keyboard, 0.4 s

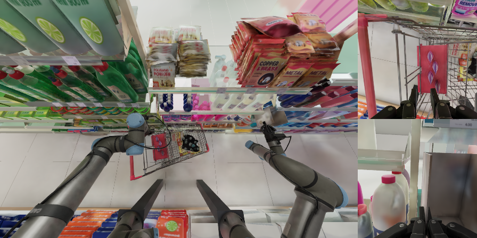R 774 869 277, 1 13 99, 100 -6 0, 3. L -245 751 145, -11 99 -2, 97 11 20, 24. Camera 1011, 0 94 34, 100 0 0

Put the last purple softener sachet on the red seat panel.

R> w23 x3
